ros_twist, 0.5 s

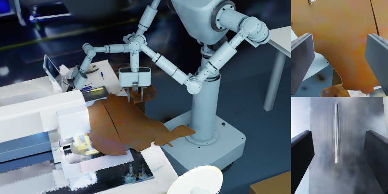R 736 -428 54, 51 -14 -85, -26 -96 0, 56. L 590 69 249, 0 0 -100, 81 -58 0, 59. Base. Head -15 53. Camera 1475 1310 1367, -49 -64 -59, -79 61 0

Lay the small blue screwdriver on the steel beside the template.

right_twist: {linear: {x: -0.006, y: -0.003, z: 0.015}, angular: {x: 0.00, y: 0.00, z: 0.01}}
right_gripper: {position: 0.055}
left_twist: {linear: {x: 0.000, y: 0.000, z: 0.000}, angular: {x: 0.00, y: 0.00, z: 0.00}}
left_gripper: {position: 0.058}
cmd_vel: {linear: {x: 0.000, y: 0.000}, angular: {z: 0.000}}
head: {pan: 0.00, tilt: 0.00}
